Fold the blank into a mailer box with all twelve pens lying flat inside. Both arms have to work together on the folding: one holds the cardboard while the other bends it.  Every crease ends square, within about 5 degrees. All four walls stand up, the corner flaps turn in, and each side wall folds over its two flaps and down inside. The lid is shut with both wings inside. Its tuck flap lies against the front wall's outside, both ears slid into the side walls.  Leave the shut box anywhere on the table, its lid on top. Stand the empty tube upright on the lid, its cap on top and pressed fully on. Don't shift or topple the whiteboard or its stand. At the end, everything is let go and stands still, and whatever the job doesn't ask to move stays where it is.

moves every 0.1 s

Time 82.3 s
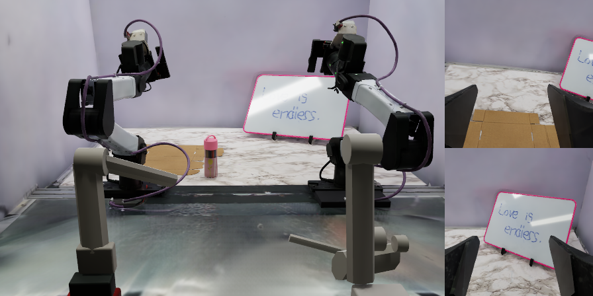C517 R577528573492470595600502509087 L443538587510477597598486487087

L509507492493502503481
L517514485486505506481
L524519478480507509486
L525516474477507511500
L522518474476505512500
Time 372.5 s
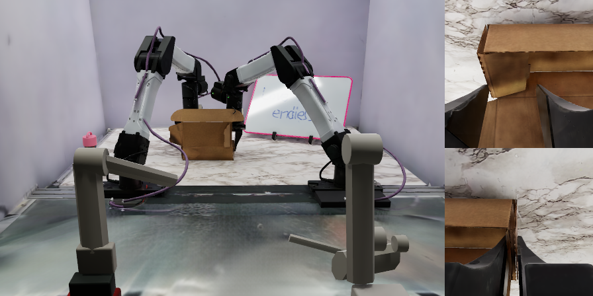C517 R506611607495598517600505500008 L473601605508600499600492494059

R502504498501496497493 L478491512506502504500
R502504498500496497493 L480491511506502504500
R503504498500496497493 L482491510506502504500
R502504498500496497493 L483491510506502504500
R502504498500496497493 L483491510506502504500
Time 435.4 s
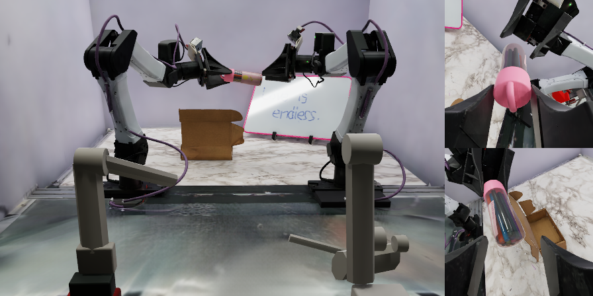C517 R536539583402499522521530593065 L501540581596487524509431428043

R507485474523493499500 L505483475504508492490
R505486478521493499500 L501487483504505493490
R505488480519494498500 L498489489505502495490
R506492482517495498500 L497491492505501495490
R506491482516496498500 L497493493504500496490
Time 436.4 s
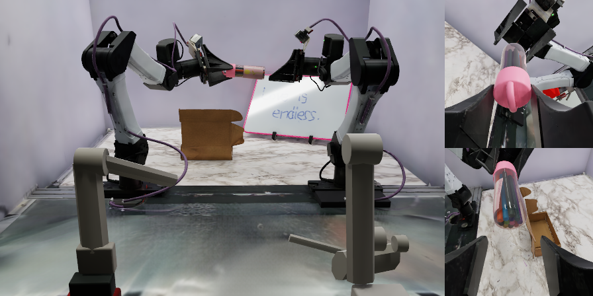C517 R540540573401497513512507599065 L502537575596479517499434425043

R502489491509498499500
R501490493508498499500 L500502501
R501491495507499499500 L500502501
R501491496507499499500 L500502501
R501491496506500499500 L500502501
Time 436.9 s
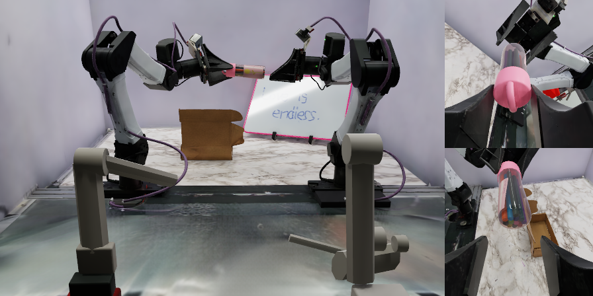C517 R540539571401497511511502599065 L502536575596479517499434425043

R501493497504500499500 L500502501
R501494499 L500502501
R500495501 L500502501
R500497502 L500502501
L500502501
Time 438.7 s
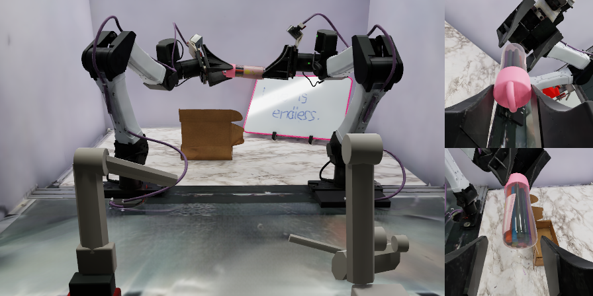C517 R533537571400497503503500600065 L502537575596480517499433425043

R483498503501498500500
R488499502
R489499502
R489500501501499500500
R488500501
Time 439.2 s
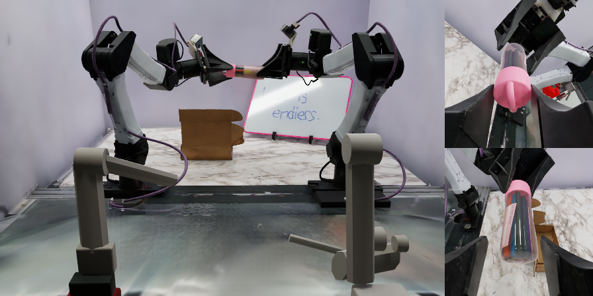C517 R529537571400497500500499600065 L502537575596480517499433425043

R488500502500499500500
R490499501500499501500
R492499501
R495499501
R496498500
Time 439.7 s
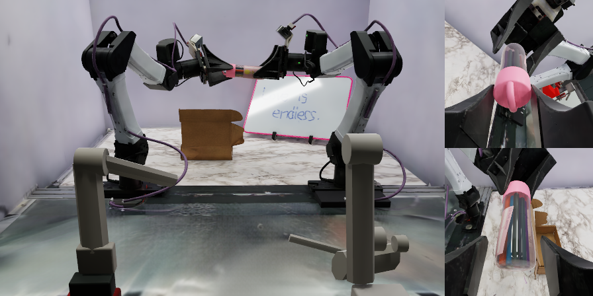C517 R526538572400498499499501600065 L502537575596480517499433425043

R497496499
R497496499
R497496498
R497497498
R498498499
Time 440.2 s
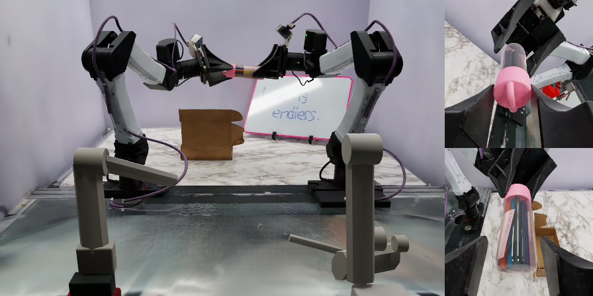C517 R526537572400497499499499600065 L502537575596480517499433425043

hold
hold
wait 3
R500502501
R499502503
R499502503
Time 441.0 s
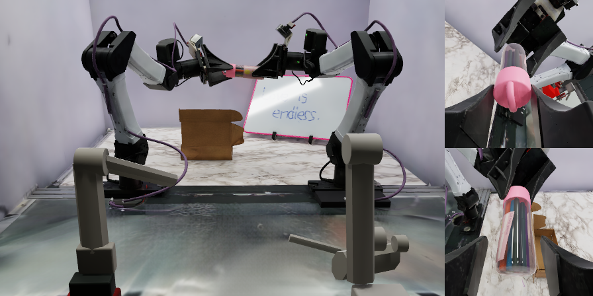C517 R526537572400496499499499600065 L502537575596480517499433425043

R499502503
R499501502
R499501502
hold
hold
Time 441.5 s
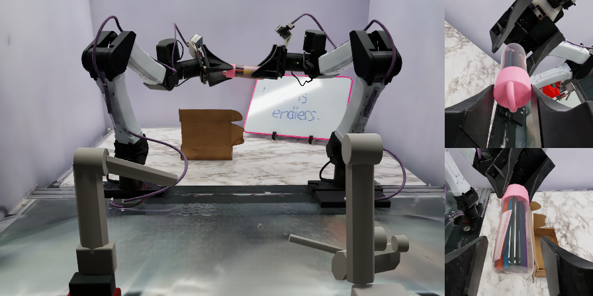C517 R525537573400496499499500600065 L502537575596480517499433425043

hold
R500498500
R500498500
hold
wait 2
R500500500501501499460
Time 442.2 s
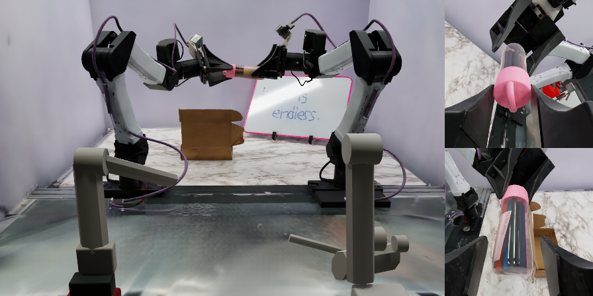C517 R525537573400496499499499600061 L502537575596480517499433425043

R500500500501500499460
R500500500500500499460
R500501499500500499460
R500501499500500500460
R500501499500500500460
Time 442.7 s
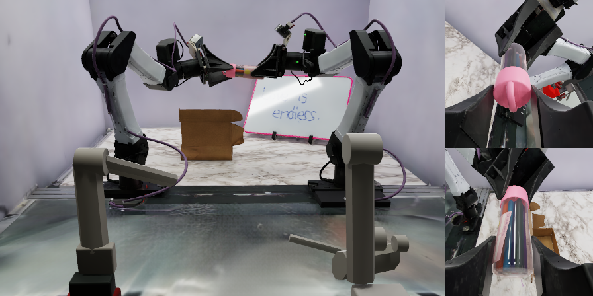C517 R525537573400497499499499600041 L502537576596480518500433426043

hold
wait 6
R502500499500501499490 L499501499500499501490
R503499500 L497501499500498502490
R505499499499502498490 L495502500500498503490
R507499499 L493501500500497503490
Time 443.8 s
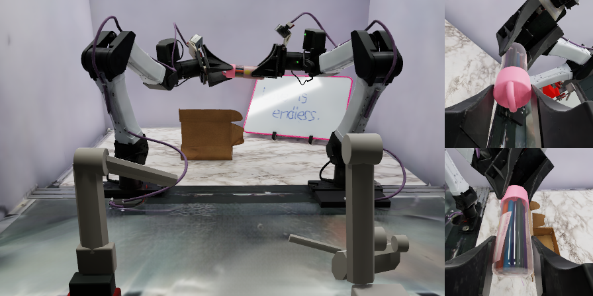C517 R525537573400498500500499600041 L502537575597481518500433426043

R509498500 L491500499501498502490
R511498501 L489499500
R512498501 L488499501
R512500501 L489501500
R512501500 L490502498
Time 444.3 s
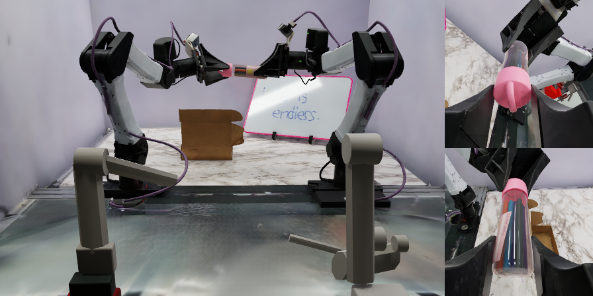C517 R527536573400498502502499600041 L499536576596481519502433425043

R513502500500498500490 L489502497500501500490
R510502499 L491501497
R508502498 L494501497
R505503498 L497500496
R504504498 L498500497
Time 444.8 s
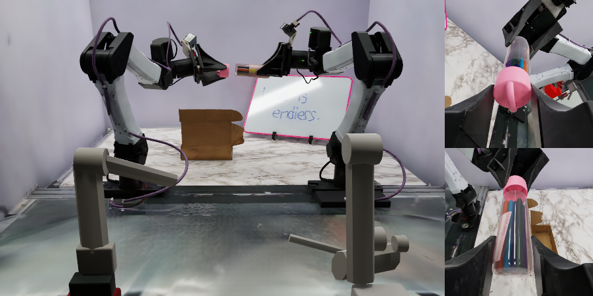C517 R529536573400498501501498600041 L497537576596481519502434425043

R504504499 L498500497
R505504499 L498501498
R504504500 L498500498
R503502500 L498500499
hold
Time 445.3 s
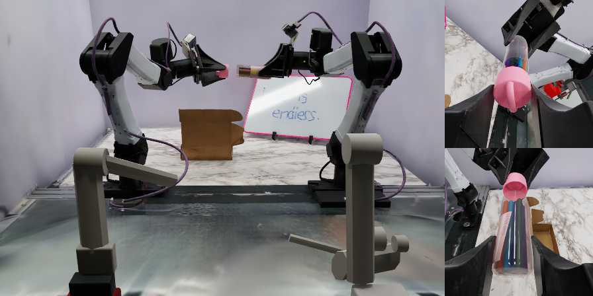C517 R530537572400498500500499600041 L497537575596481518501434425043

hold
hold
hold
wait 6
R496505515 L497496498
R493508529 L492492496
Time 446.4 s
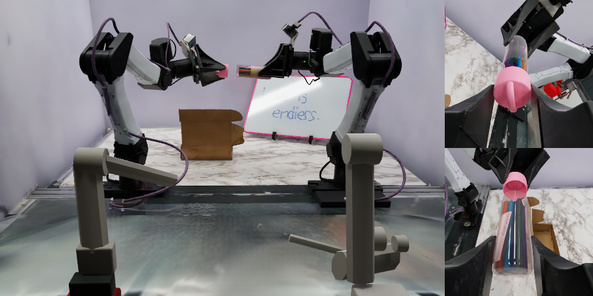C517 R530538574400498500500500600041 L496537575596481519501434425043

R492509537500499500490 L490490494
R491503541 L489488493
R490492541508499502490 L490490492497501501490
R491487537510499502490 L491492494496501502490
R487494535509499502490 L490491494496501502490
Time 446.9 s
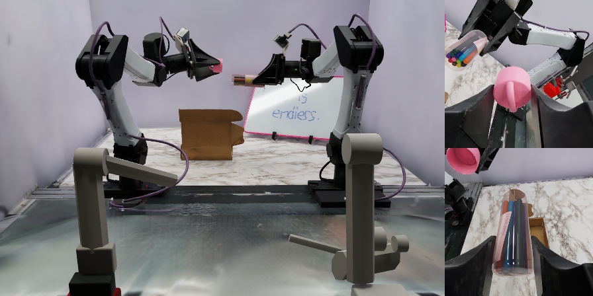C517 R527546590400499500500506600041 L491532572596480519502435424043

R483502532508498501490 L490488494497501501490
R482504528508498501490 L491487495
R478510523508499500490 L494488497
R472513516509499499490 L498490498
R471511511510499499490 L500493500
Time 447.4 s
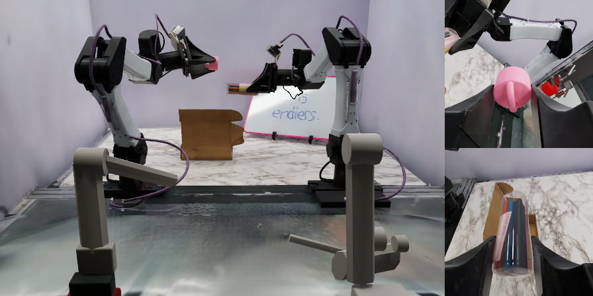C517 R522555598400501499499507600041 L488531571596481519502434425043

R469515510509499499490 L501493500
R469520509508500498490 L501493501
R470519508507501498490 L501493501
R468521507507501498490 L501494501
R468522507507501498490 L500497501
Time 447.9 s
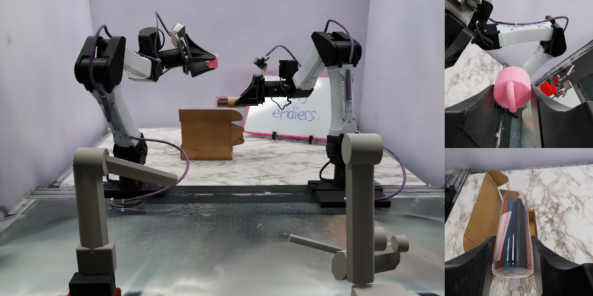C517 R512566600400505498499506600041 L489529571596481519501434425043

R470521507507501499490
R470520507508500499490
R472515507509500500490
R473510507510500500490
R475505507510499501490
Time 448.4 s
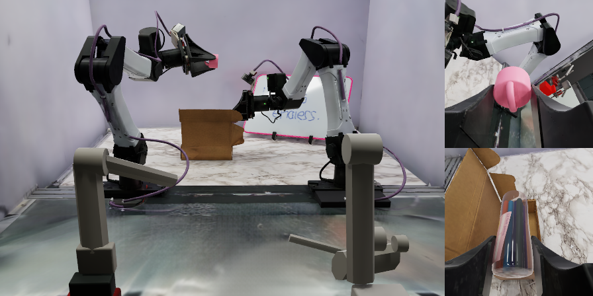C517 R504580600401511499500509600041 L489529571596481519501433425043

R477500508510499502490
R479495508510499503490
R481493507510499503490
R482491505510499503490
R482490505510498503490
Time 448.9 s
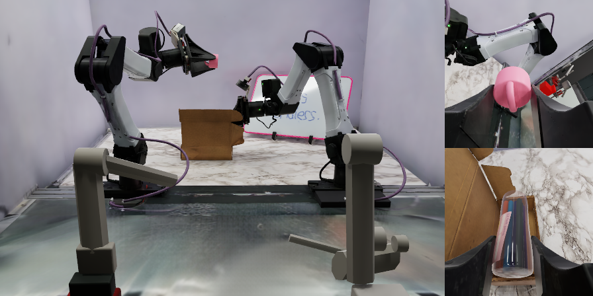C517 R500585601401512500501508600041 L489529571596481519501433425043

R483490505509498503490
R483491505509498503490
R484491504509498503490
R485488504509498503490
R487485504509498503490
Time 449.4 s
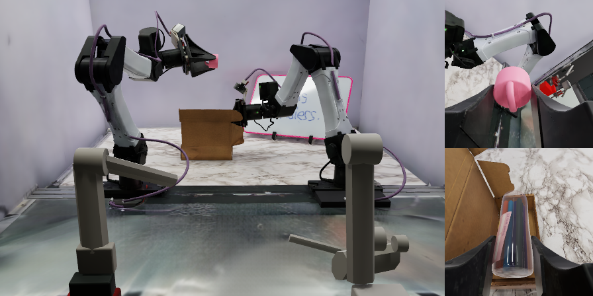C517 R499588601401513500501507600041 L489529571596481519501433425043

R488483504509498503490
R488483504508498503490
R488483503508498503490
R490485502507498503490
R494491501504499502490
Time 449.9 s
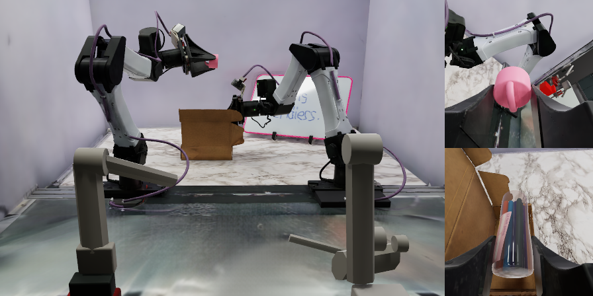C517 R496585602401511500500501600041 L489529571596481519501433425043

R498496501
R500498501
hold
hold
hold
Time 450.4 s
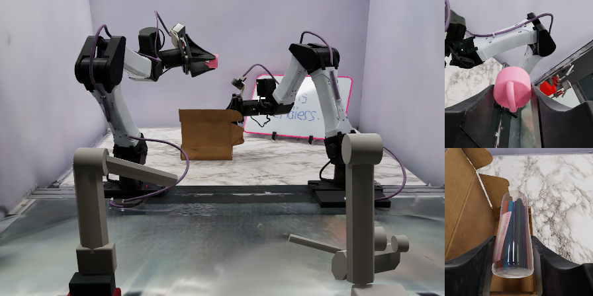C517 R496584602401510500500500600041 L489529571596481519501434425043

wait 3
R500515501500501494490
R499529502500502488490
R497534501499502486490
R494537497497501485490
R495539495496500486490
